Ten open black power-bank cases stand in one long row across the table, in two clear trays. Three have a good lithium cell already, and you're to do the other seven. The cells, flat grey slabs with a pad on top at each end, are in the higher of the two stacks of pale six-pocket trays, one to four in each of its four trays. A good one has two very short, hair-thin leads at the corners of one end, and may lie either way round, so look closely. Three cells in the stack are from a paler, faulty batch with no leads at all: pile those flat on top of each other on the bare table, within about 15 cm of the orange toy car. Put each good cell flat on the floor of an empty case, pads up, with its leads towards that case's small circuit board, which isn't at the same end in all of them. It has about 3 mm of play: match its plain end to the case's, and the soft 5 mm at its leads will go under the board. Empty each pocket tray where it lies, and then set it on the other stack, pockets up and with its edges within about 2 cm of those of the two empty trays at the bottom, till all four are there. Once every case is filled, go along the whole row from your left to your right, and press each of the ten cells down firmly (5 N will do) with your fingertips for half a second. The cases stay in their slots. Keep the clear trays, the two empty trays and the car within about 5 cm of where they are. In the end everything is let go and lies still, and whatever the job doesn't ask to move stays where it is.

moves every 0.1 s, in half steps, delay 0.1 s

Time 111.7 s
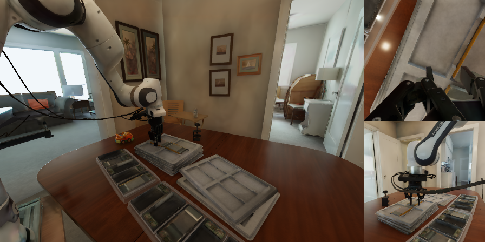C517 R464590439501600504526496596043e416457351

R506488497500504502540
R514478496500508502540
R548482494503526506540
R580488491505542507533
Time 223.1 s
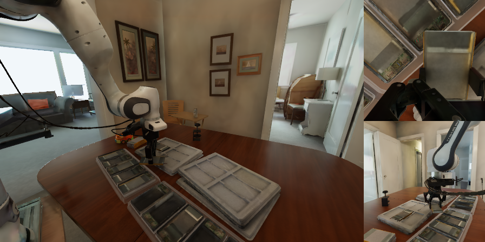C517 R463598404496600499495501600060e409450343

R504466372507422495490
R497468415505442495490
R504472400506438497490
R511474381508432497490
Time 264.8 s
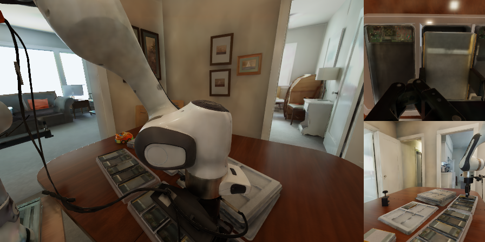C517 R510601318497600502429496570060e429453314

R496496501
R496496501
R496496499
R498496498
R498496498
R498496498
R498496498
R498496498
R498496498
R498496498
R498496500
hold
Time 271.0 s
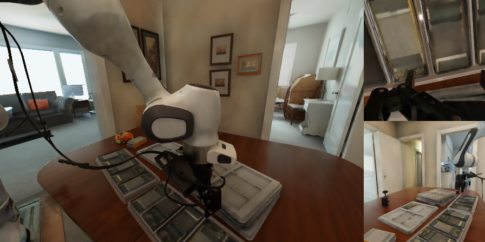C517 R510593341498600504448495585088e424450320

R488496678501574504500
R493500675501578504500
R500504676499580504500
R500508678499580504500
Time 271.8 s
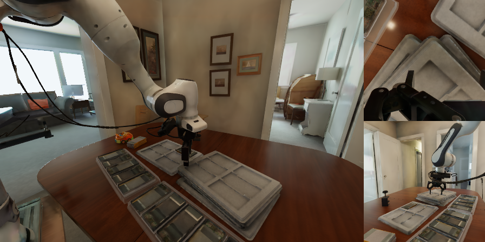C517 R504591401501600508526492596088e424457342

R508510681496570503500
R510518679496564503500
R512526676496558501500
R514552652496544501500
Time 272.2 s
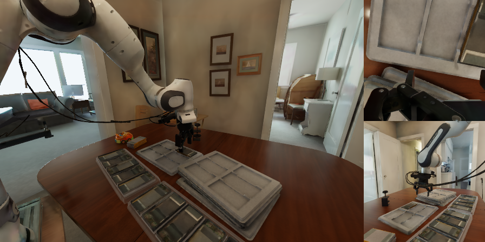C517 R503591428502600509555492583088e425465354

R515574631494532501500
R518590588494520499500
R521594557494512499500
R519576531496508499500
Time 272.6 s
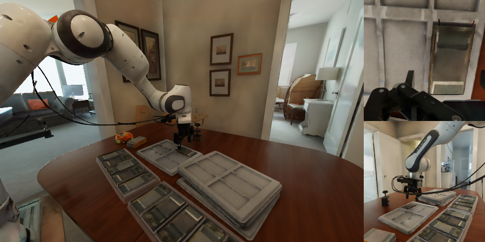C517 R502600443502600508564493576088e427476364

R517554520496506499500
R514526514497504496500
R512508512
R510500511
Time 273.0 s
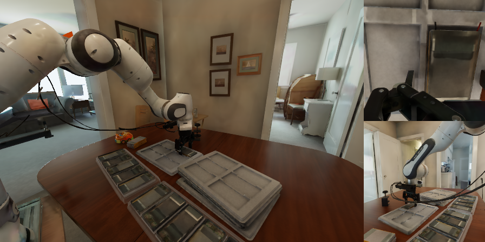C517 R503608445501600506565494575088e429483368

R507498507
R507502505
R505504503
R503504504
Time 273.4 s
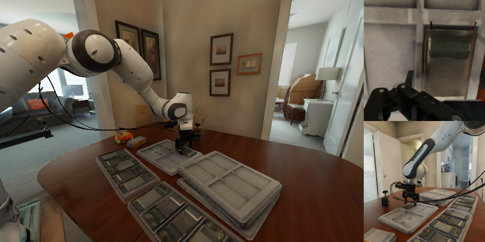C517 R504608446502600507566494575088e429484368

R501504504
hold
hold
hold
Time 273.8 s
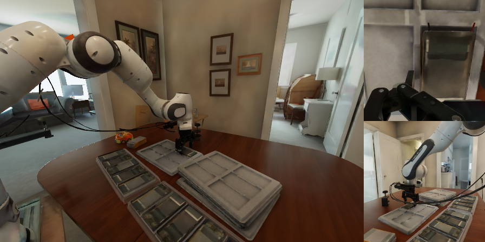C517 R504608446503600506566494575088e428485369

hold
hold
hold
hold
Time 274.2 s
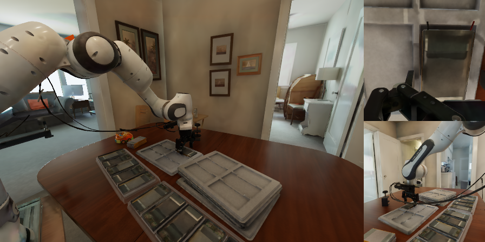C517 R505608446503600506566493574088e428485369

hold
R498498498500500502460
R498498498500500502460
R498498500500500500460
R500498500500500500468
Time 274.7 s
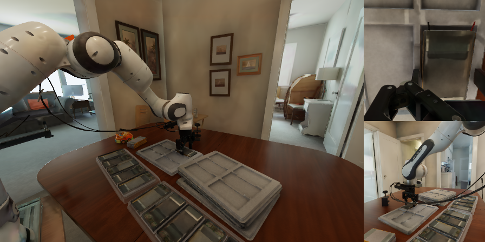C517 R505608446503600506567494574071e428485369

R498500498500500500477
R497504494500500500483
R497504496500500500483
R497504496500500500483
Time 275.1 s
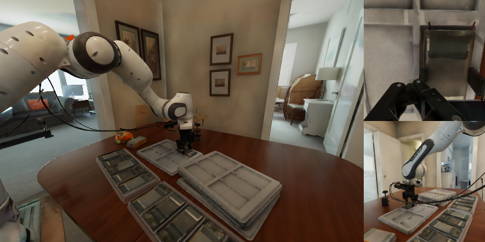C517 R505608447503600506567494574061e428484369

R497504496
R497504496
R497504496
R497504496
R497490496
R497478496
R499444492500496500490
R498410488500494500490
R505388453500482502490
R511376415498472502490
R517398366496462503490
R520422331496454503490
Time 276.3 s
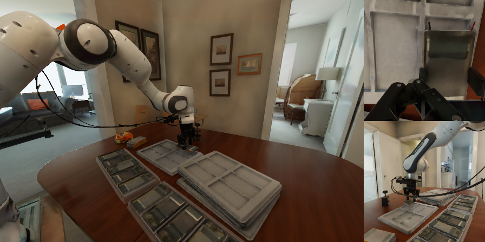C517 R506597442502600506561494579060e428477364

R515450311496446503490
R510466310496442501490
R509472316498436498490
R510474322498434498490
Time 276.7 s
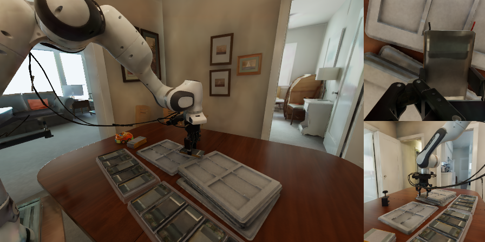C517 R511593414498600504540497592060e429466352

R511472326498430498490
R515470327497430496490
R519470329499428496490
R522470331499428496490
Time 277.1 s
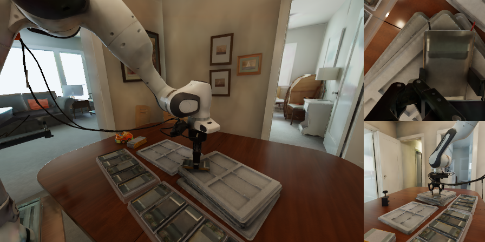C517 R514593387495600501508500600060e430460340

R524470330497430494490
R526472330497430494490
R526472332497432494490
R528472332497432492490
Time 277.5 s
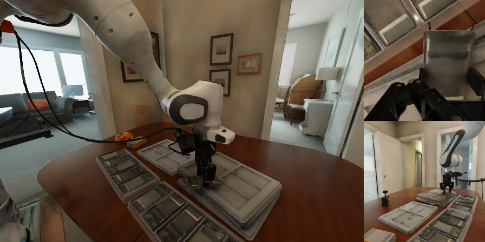C517 R518593360495600498475501597060e430456330

R530472329497436492490
R532472329497438492490
R532476331497444492490
R534480333497448492490
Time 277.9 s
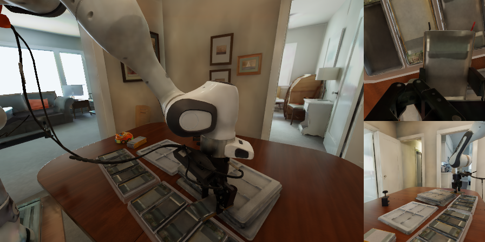C517 R521593334496600496447501585060e431454321

R531494353497458492490
R530508370497466492490
R528526408497476492490
R528542437497484494490
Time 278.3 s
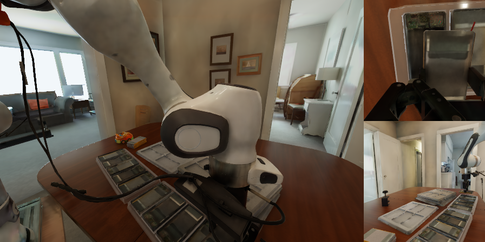C517 R523594311498600495432502574060e432455314

R527540465497490494490
R526532484497492494490
R529514493497494494490
R530498495499494494490
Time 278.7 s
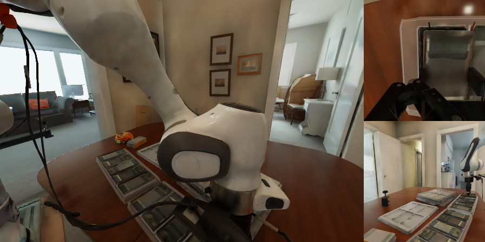C517 R523601305498600495430502571060e436457312

R532488495499494494490
R532484495499494494490
R532484495499496494490
R530486495499496494490
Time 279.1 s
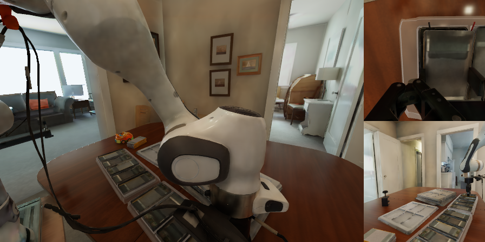C517 R523602305498600495429503571060e436458312

R526488496499496496490
R517494495
R508498497
hold
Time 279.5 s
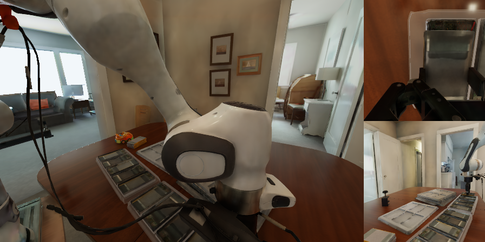C517 R527600305501600495428504570060e437458312

hold
hold
hold
hold
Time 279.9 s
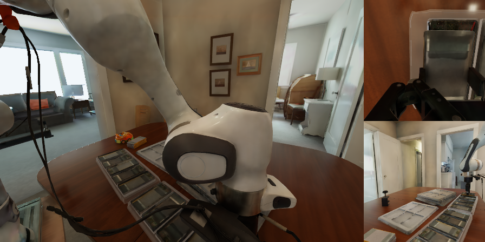C517 R527601305501600494428504569060e437458312

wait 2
R500508500500498500490
R500516500
R500516500
R502520500
R504520499
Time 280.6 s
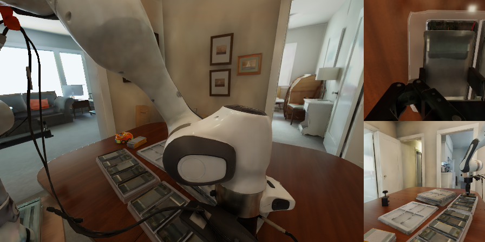C517 R526602305500600494428504569060e438459312

R504514499
R504510499
R504504499
R504502501
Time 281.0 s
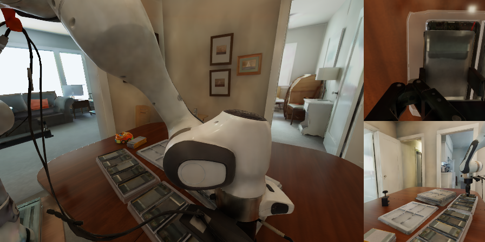C517 R526604305500600494428504569060e439460312

R503500506
R502500512
R501500516
R499500516
R498500512
R499500508
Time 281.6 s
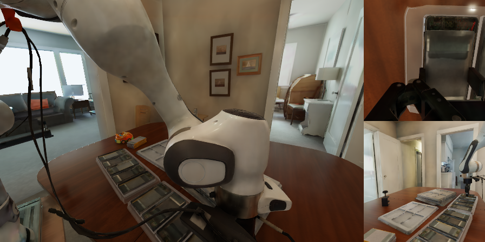C517 R526604307500600495427504568060e439460312

R499500504
R499500504
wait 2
R497500505
R496500503
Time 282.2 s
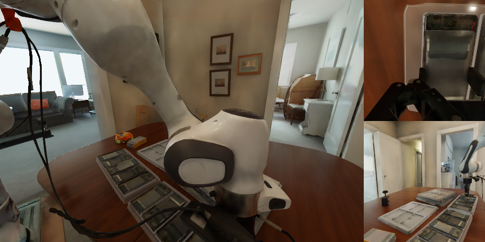C517 R527604307500600495427504568060e439460312

R496500501
R496500499
R496500499
R496500499
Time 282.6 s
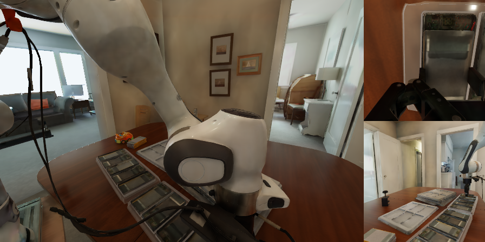C517 R527604308501600495427504568060e439460313

R497498496
hold
hold
hold
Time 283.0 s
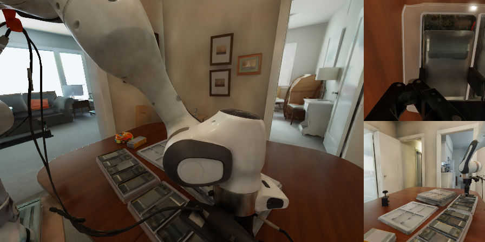C517 R526604307501600494427504569060e439460313

hold
hold
R498498502500498500514
R498498502500498500511
R498498502500498500511
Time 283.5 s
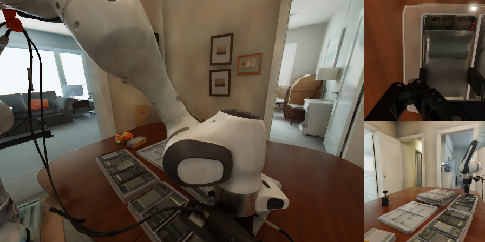C517 R526604307501600494427505569064e439460313

hold
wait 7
R500486502
R500474502
R492446526500500500471
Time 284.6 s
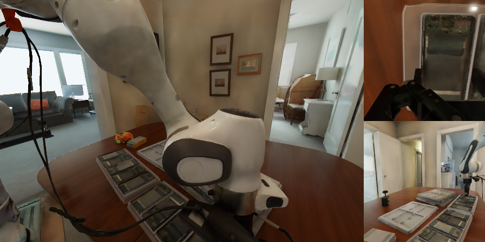C517 R526603307501600494427505568071e438459313

R479424548500500502471
R458424596500500502473
R444432632502502502483
R430458659503502504492
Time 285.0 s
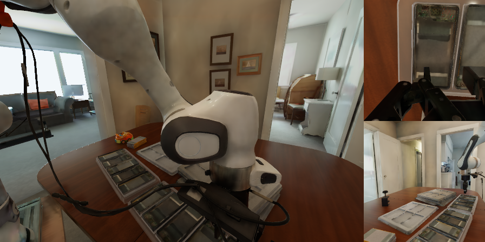C517 R525594316502600495426505567045e432455315

R423478668
R425494666501504504500
R430500661501506504500
R434502658501506504500
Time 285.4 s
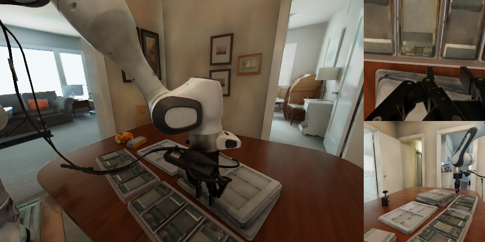C517 R515590343502600496425504566042e425451321

R438500658501506504500
R440498657
R442498659
R444498661
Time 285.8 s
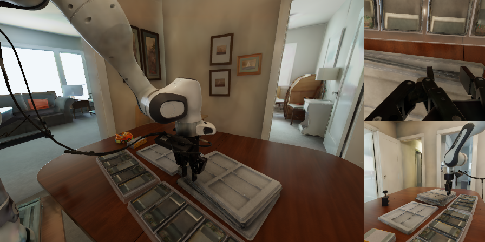C517 R504590369501600498425502566042e422450328

R449500664499504504500
R454504667
R458510671499504504500
R460514672499506504500
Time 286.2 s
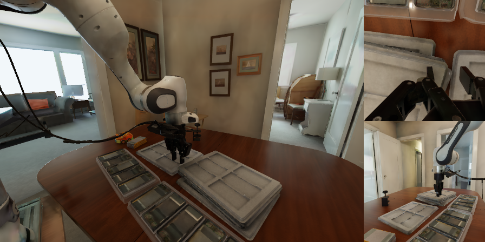C517 R493588394501600499424502566042e419451335

R463518674499506504500
R463522676499506504500
R463524678497506505500
R467544665497506505500
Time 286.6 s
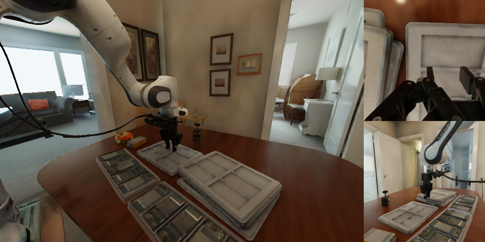C517 R484588419501600500424501565042e420455344

R472564654497506505500
R486588618497506505500
R497604585497506505500
R508598551496506503500
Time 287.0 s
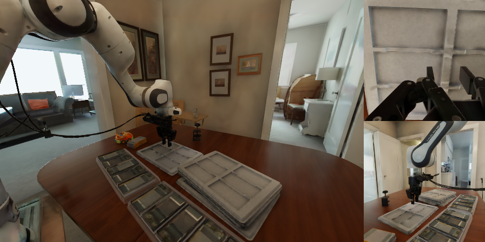C517 R476594440500600500424500565042e422463354

R517586532496506503500
R520564523
R519548519
R517532518
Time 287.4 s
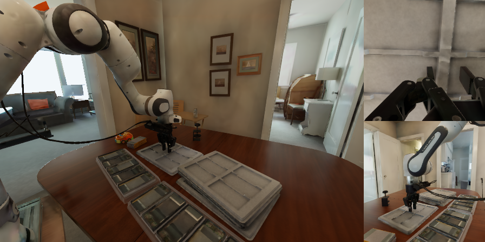C517 R476604443498600498424500566042e425470360

R517522516
R514518514
R514516514
R512518512
